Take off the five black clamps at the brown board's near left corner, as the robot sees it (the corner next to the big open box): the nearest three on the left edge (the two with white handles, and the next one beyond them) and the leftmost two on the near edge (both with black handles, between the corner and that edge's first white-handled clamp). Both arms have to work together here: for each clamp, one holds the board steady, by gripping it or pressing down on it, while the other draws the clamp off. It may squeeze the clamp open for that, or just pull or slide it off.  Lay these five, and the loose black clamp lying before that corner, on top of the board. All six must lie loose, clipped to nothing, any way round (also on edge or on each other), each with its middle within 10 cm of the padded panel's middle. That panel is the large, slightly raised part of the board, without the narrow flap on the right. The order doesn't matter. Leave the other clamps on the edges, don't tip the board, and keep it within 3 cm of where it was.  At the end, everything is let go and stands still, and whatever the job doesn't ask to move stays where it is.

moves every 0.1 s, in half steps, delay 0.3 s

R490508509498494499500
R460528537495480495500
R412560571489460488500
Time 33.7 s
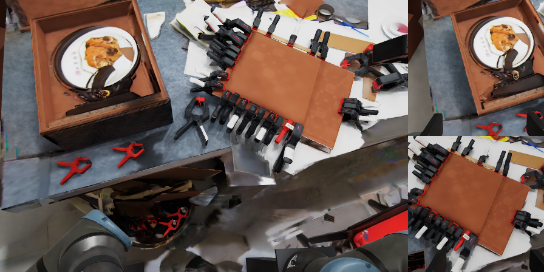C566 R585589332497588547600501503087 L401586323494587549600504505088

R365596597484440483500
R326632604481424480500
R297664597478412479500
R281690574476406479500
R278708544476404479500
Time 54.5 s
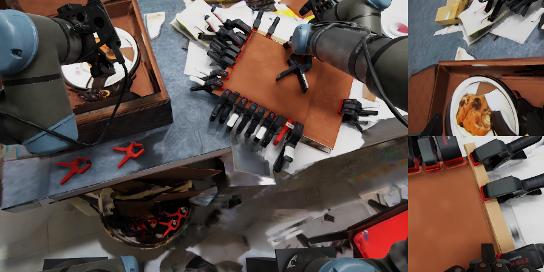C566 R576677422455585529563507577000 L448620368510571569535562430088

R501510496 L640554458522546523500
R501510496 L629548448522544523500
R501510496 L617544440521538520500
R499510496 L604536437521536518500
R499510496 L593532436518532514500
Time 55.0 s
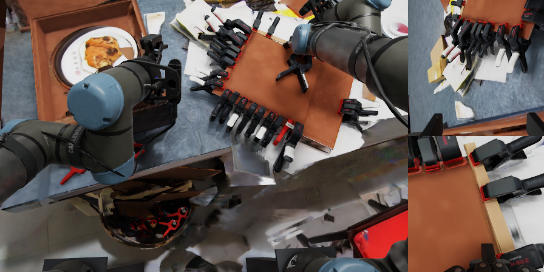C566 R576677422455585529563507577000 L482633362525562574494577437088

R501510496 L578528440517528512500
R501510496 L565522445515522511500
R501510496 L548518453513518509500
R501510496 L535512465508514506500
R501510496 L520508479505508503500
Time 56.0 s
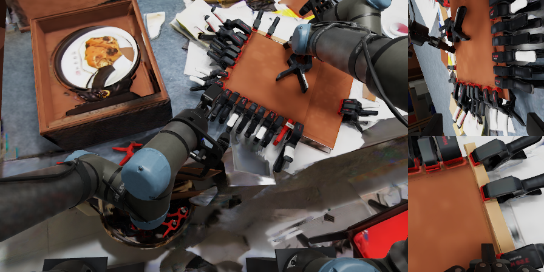C566 R576677422455585529563507577000 L510643343541552575463585462088

R501510496
R501510496
R501510496
R501510496
R501510496 L500502502
R501510496 L502512508502500500500
R501510496 L504526516505502497500
R501510496 L503542522507502494500
R501510496 L504554524509502494500
R501510496 L501564520511500493500
R501510496 L499568515513502493500
R501510496 L496568507512502491500
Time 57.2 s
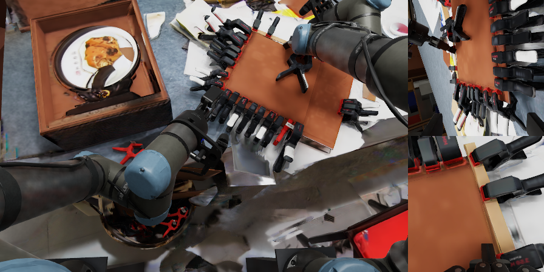C566 R576677422455585529563507577000 L511648346543548576465587465088

R501510496 L494564499511502493500
R501510496 L492560494509502494500
R501510496 L491550490509502496500
R501510496 L491540490507502496500
R501510496 L494524491
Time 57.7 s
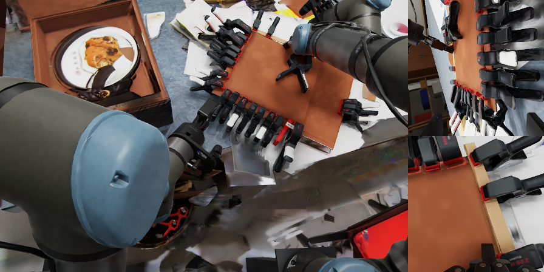C566 R576677422455585529563507577000 L510663348547538580470592474088

R501510496 L497512495
R501510496
R501510496
R501510496
R501510496
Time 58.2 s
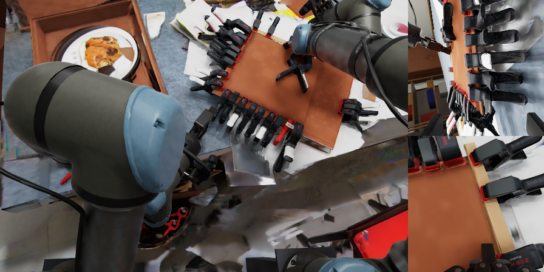C566 R576677422455585529563507577000 L509669346548534581472593478088

R501510496
R501510496
R501510496
R501510496
R501510496 L504506509500500498460
R501510496 L509510518500500498460
R501510496 L512514524500500500460
R501510496 L512514524500502500462
R501510496 L514514523500502500477
R499510496 L516514525500500500488
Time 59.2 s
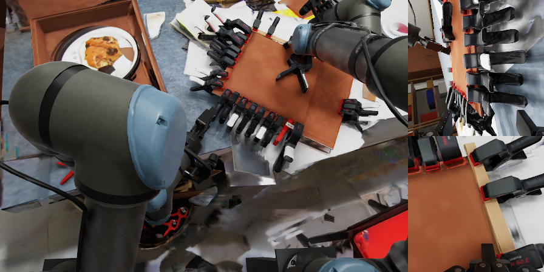C566 R576677422455585529563507577000 L510670348548534581472593478063

R501510496 L518514524
R501510496 L517514527
R501510496 L511508518500500500468
R501510496 L504502507500500500468
R501510496 L502500500500500500471
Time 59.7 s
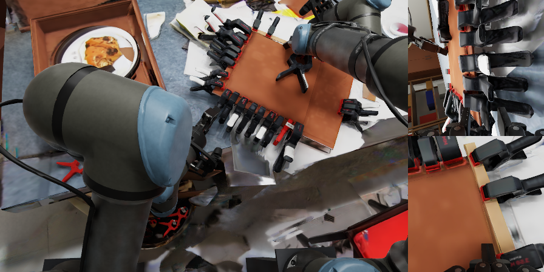C566 R576677422455585529563507577000 L513674353548534581472593478032

R501510496 L502500500500500500486
R501510496 L502500500500500500490
R501510496 L500500500500500500490
R501510496 L500500500500500500490
R501510496
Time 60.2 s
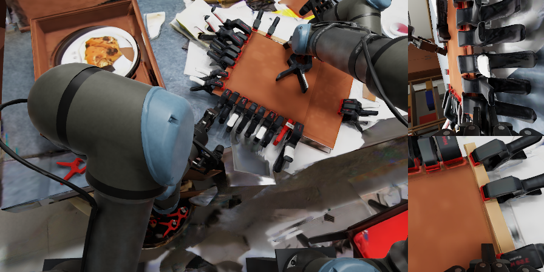C566 R576677422455585529563507577000 L514674355548534581472593478010

R501510496
R501510496
R501510496
R501510496 L499498496505500497490
R501510496 L497496495511500493490
R501510496 L494496493509500494490
R501512496 L493496496
R501512496 L495498495
R501510496 L495496495
R501510496 L495496495
R501512498 L495496495
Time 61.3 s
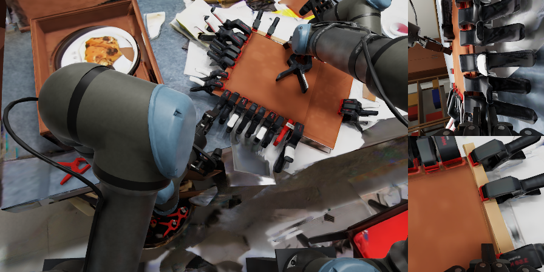C566 R576677422455584529563507577000 L514674354549529582475595482010

R501510498 L495496495
R501510498 L495496495
R501510498 L495496495
R501510498 L494496493
R501510498 L494496493
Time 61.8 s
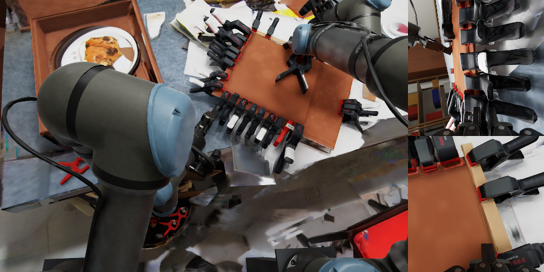C566 R576677422455584529563507577000 L513674353549529582475595481010

R502512500 L495496495
R502512501 L495496495
R502510501 L495496495
R502512500 L495496495
R503512503 L495496495
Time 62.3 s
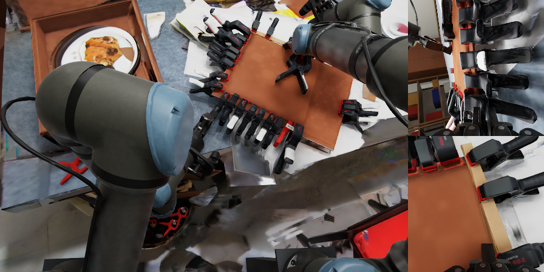C566 R575677422455584529563507577000 L512674352549529582475595482010

R503512503 L495496495
R505510503 L495496495
R505514503 L500500500
R505510505 L500500500
R504510499 L512502514
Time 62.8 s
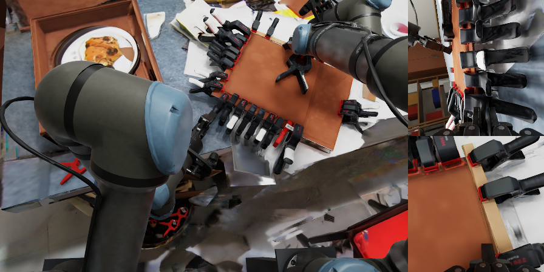C566 R575677421455585528563508577000 L511674351549529582475595482010

R501510498 L506502509
R501510496 L497500497
R501510496 L504498507
R501510496 L504498507
R501512496 L504500507
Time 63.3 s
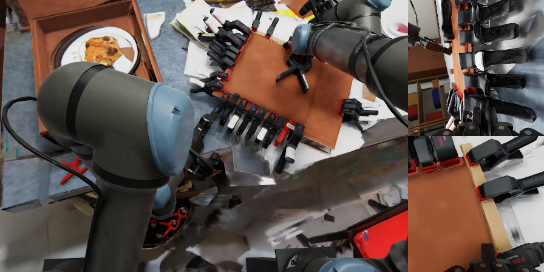C566 R576677422455584529563507577000 L512674351550529582475595482010

R501512496
R501512496
R501512496
R501512496
R501512496
R501512496
R501512496
R501512496
R501512496
R501512496 L498494500
R501512496 L496488499
R501512496 L495488497
R501512496 L493492496
R501512496 L495498495
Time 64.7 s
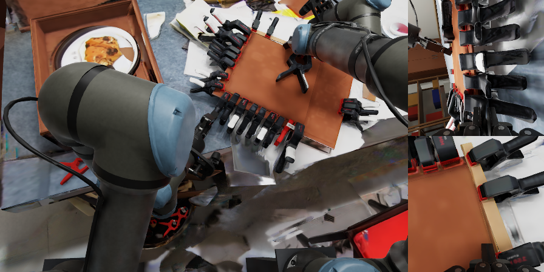C566 R576677423455584529563507577000 L512674351550529582475595482010

R501514498 L495496495
R501512498 L495498495
R501514498 L495498495
R502514501 L495498495
R501514498 L494498493
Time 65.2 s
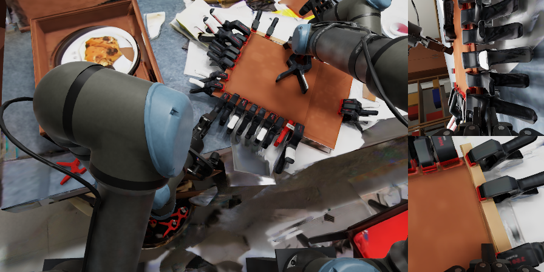C566 R576677422455584529563507577000 L512673351549529582475595482010

R502512501 L494498493
R502516501 L494498493
R503514503 L495498495
R505514503 L495498495
R511512502 L495498495
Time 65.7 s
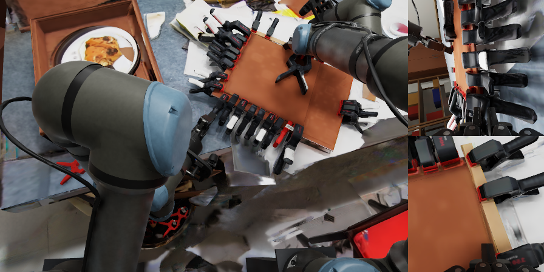C566 R575677422455584528563508577000 L511673349549529582475595482010

R510514506 L495498495
R509516502 L495498495
R510514506 L494498493
R511520503 L500500500
R517524502 L500500500
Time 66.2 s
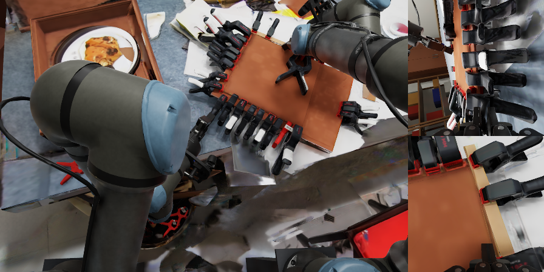C566 R574677421454584528563508578000 L510672349549529582475595482010

R513518503 L508500506
R509516496 L500502502
R513514501 L496500499
R510512498 L496500499
R510514500
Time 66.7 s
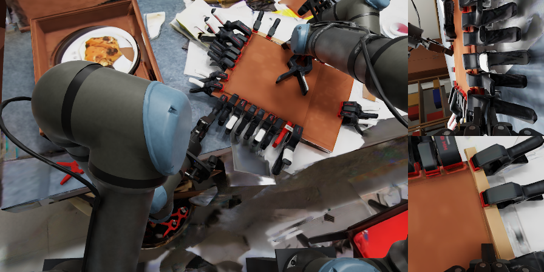C566 R574677422454584529563508578000 L510673348550529582475595482010

R510516500
R511514502
R508516498
R509516504
R500500500500500500500
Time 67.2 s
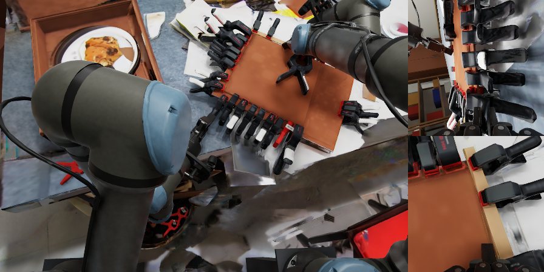C566 R575677422454584529563508577000 L510673348549529582475595482009

R500500500
R500492490
R498492492
R499494494
hold
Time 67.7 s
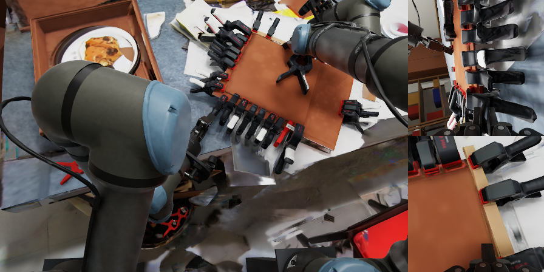C566 R575677422455584529563507577000 L510673348549529582475595482009

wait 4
R500500500
R500502500
hold
R500502500
R500504500
R500504500
R502506500
R502506500
R500506500
R500504500
R500504500
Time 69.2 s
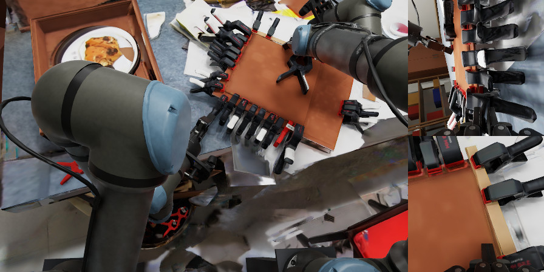C566 R575676421454584529563507577000 L510673348549529582475595482009

R502504500
R502504500
R502504500
R502504500
R502504500
R502504500
R502504500
R502504500
R502504500
R502504500
R502504500
R502506500
R502506500
R502506500
R502506500
R502506500
R502506500
R501506498
R501506498
R501506498
R501506498
R501506498
R501506498 L497500497
R501506498 L497500495
R501506498 L494498493
R501508498 L496498493
R501508498 L496498493
R502506500 L498498492
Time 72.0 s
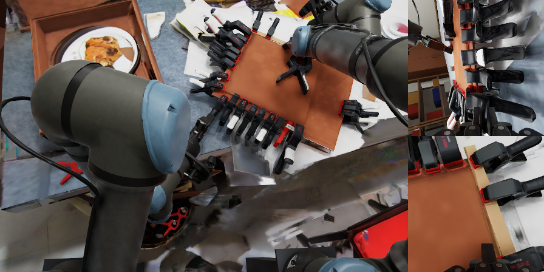C566 R575677421454584529563507578000 L509673348549529582475595482009

R501506498 L496498493
R501506498 L496498493
R501508498 L496498493
R501508498 L498498492
R501506498 L496498493
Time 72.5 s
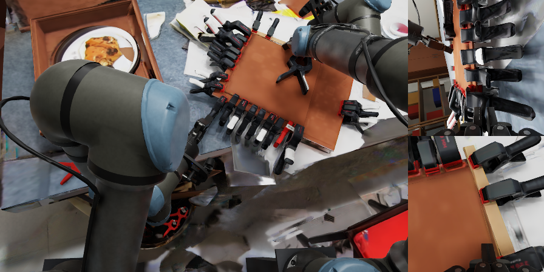C566 R575677421454584529563507578000 L508672347549529582475595482009

R501506498 L494498491
R501506498 L491492488
R501508498 L490488484
R501508498 L491462488
R501506498 L494440491
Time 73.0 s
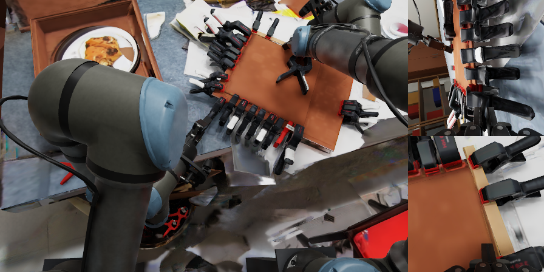C566 R575677422454584529563507578000 L507672345549529582475595482008

R501506498 L504406501498500500493
R501506498 L515390504494498501493
R501508498 L548388519483492508493
R501508498 L572404526470488513493
R501506498 L592412533465484517493
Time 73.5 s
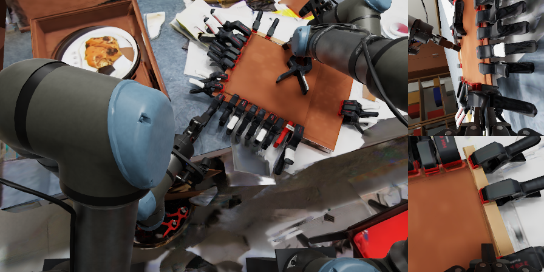C566 R575677422454584529563507578000 L506660344549530582474595480008

R501506498 L591416533463484515493
R501506498 L559444521478490510493
R501508498 L524472506490496502493
R501508498
R501506498
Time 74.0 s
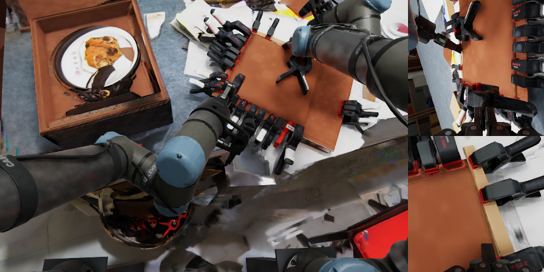C566 R575677422454584529563507578000 L522640350536554576468584456008

R501506498
R501506498
R501508498
R501508498
R501506498
R501506498
R501506498 L512504507
R501508498 L544512528
R501508498 L588524555502498500493
R501506498 L626542570
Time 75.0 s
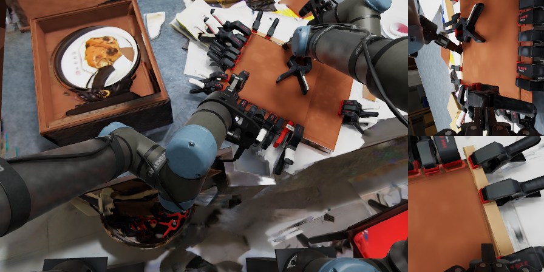C566 R575677422454584529563507578000 L524638350535555576468583454008

R501506498 L652562568502496500493
R501506498 L662576557
R501506498 L656584540504498499493
R501508498 L627576522
R501506498 L583554511501498498493
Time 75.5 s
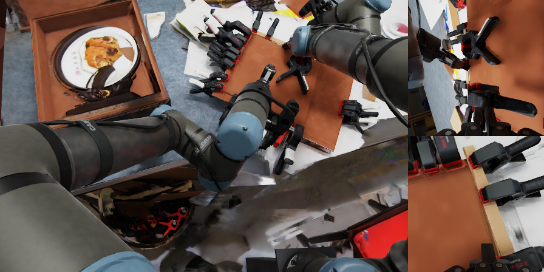C566 R575677422454584529563507578000 L548646363535554577469584455008

R501506498 L536524504
R501506498 L507510502
R501508498
R501508498
R501506498
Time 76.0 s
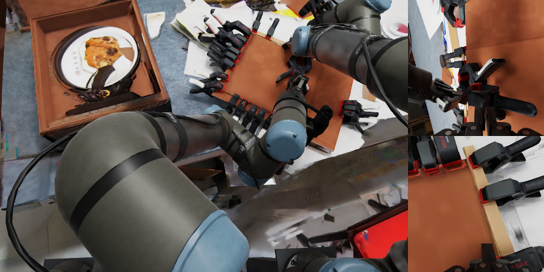C566 R575677422454584529563507578000 L570658367535552578471585456007

R501506498
R501506498
R501506498
R501506498
R501506498
R501508498 L500500492502496500493
R501508498 L502502481504492499493
R501506498 L502502475506490499493
R501506498 L502504473506492499493
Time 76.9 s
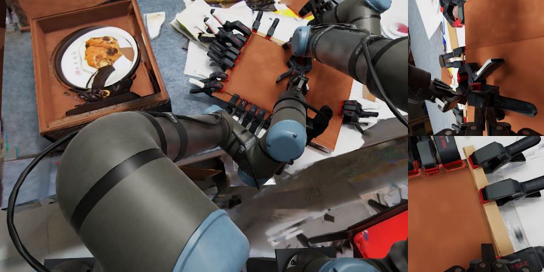C566 R575677422454584529563507578000 L569659367534553578471585456007

R501506498 L501506479504494499493
R501506498 L500510484504494499493
R501506498 L500516492
R501508498 L501518496
R501508498 L501512498500502500523
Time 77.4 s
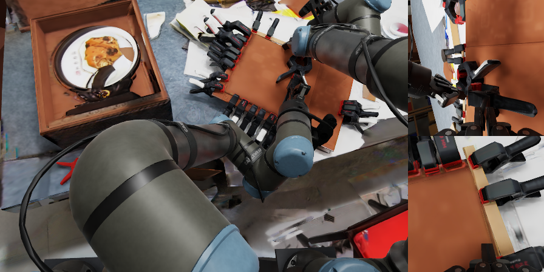C566 R575677422454584529563507578000 L570659362529549582474587457007

R501506498 L501504498500502500523
R501506498 L501500498500500500523
R501506498 L500498500500500500511
R501506498
R501506498
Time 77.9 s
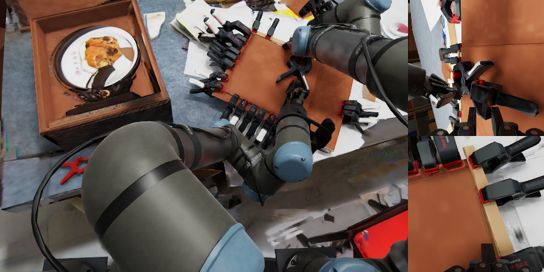C566 R575677422454584529563507578000 L570662362529549582475587457025

R501508498
R501508498
R501506498
R501506498
R501506498
R501508498 L498494490
R501506498 L493488479
R501506498 L491484471
R501506498 L491484471
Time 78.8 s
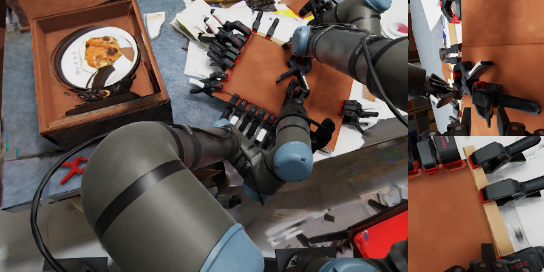C566 R575677422454584529563507578000 L570662361529549582475587457031

R501508498 L491484473
R501506498 L493486479
R501506498 L472470478504504499500
R501506498 L449450475508508498500
R501506498 L428434476512512497500
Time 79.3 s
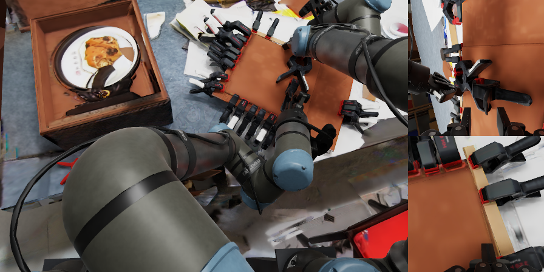C566 R575677422454584529563507578000 L568659356529549582474587457031

R501508498 L423432482513512495500
R501508498 L421434486514514497500
R501506498 L421432486514514497500
R501506498 L421432486514514497500
R501506498 L422432484513514495500
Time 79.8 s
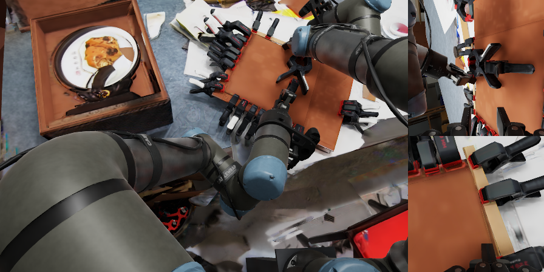C566 R575677422454584529563507578000 L554647351535542583474590466031

R501506498 L450458490508508498500
R501506498 L481482497
R501506498
R501506498
R501506498
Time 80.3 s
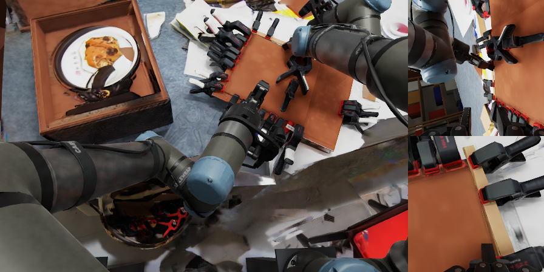C566 R575677422454584529563507578000 L539633348544534583473593476031

R501506498
R501508498
R501506498
R501506498 L494512501
R501506498 L482540502
R501506498 L461578501
R501506498 L441610496
R501506498 L425622487
R501508498 L418620477
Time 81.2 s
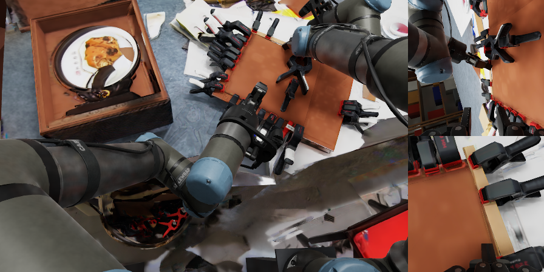C566 R575677422454584529563507578000 L537638348544534583473593476031

R501506498 L420606466
R501506498 L427588462
R501506498 L440564465
R501506498 L461538477
R501508498 L483516488
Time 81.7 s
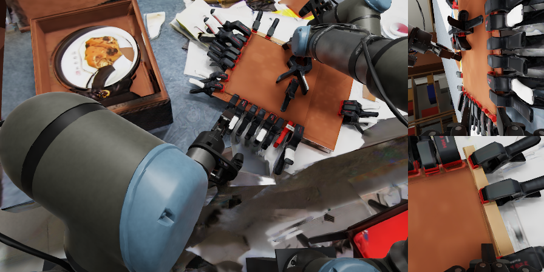C566 R575677422454584529563507578000 L521663344544534583473593476031

R501508498 L495502497
R501506498
R501506498
R501506498
R501506498
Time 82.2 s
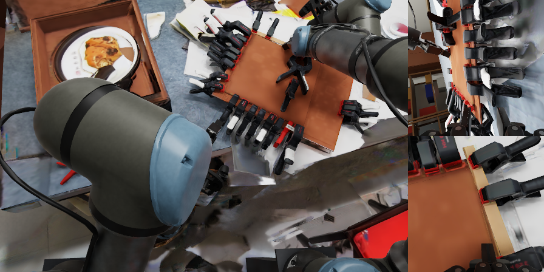C566 R575677422454584529563507578000 L514670340544534583473593476031

R501506498
R501506498
R501506498
R501508498 L503506505
R501508498 L509512512
R501506498 L513518518
R501506498 L513518519
R501506498 L511520520
R501506498 L511520520
R501508498 L513520518
R501506498 L513518519
R501506498 L513516521
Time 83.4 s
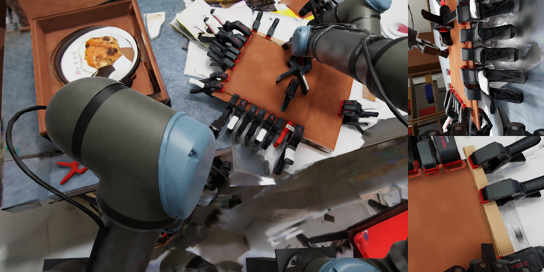C566 R575677422454584529563507578000 L516673344544534583473593476031

R501506498 L514514523
R501506498 L514514523
R501508498 L514514523
R501506498 L508510515500500500470
R501506498 L503506505500500500470
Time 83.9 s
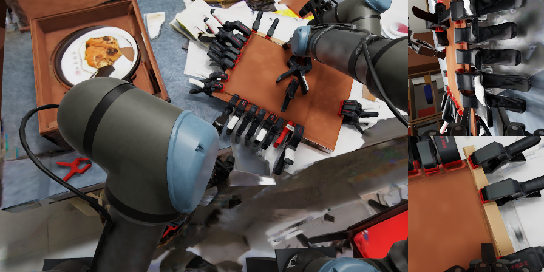C566 R575677422454584529563507578000 L519676349544534583473593476031

R501506498 L500504498500500500472
R501506498 L502502500500500500488
R501506498 L500504500500500500490
R501506498 L500504500500500500490
R501506498 L500504500500500500490
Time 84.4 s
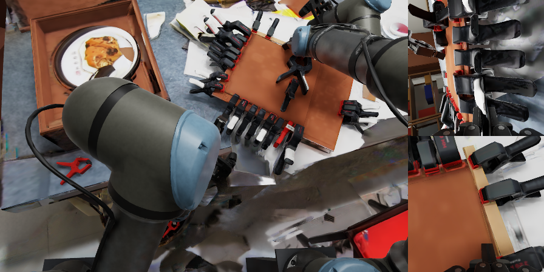C566 R575677422454584529563507578000 L521677351544533583473594477010

R501506498
R501506498
R501506498
R501506498
R501506498 L499500496503500497491
R501506498 L497496495509500494491
R501508498 L496496493507500496491
R501508498 L496500493
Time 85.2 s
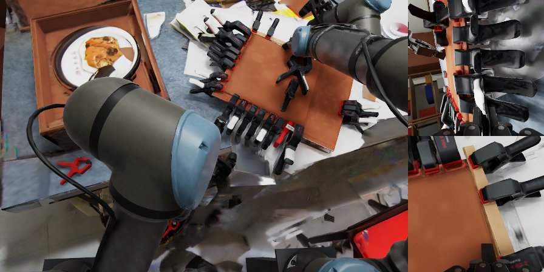C566 R575677422454584529563507578000 L521677351544533584474594477010

R501506498 L496502493
R501506498 L496502493
R501508498 L494500493
R501508498 L494500493
R501506498 L494500493
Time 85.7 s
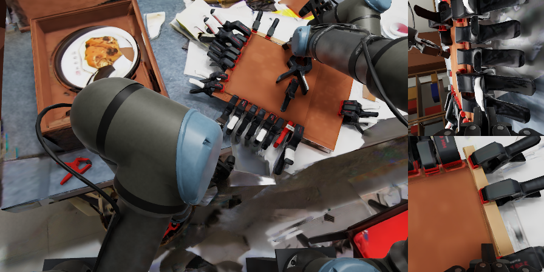C566 R575677422454584529563507578000 L520677350545529585475595481009

R501506498 L496500493
R501508498 L496500493
R501508498 L496500493
R501506498 L494500493
R501506498 L494500493
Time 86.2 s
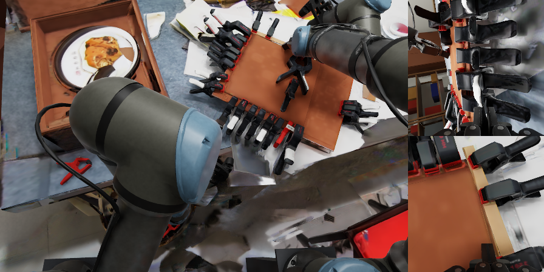C566 R575677422454584529563507578000 L519677349545529585475595480009

R501508498 L494500493
R501508498 L496500493
R501506498 L496500493
R501506498 L496500493
R501508498 L496500493
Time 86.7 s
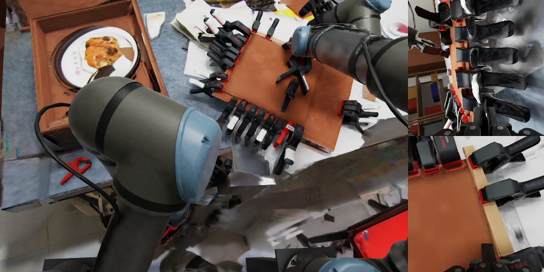C566 R575677422454584529563507578000 L518677347545529585475595480009

R501508498 L496500493
R501506498 L494500493
R501506498 L494500493
R501508498 L494500493
R501508498 L496500493
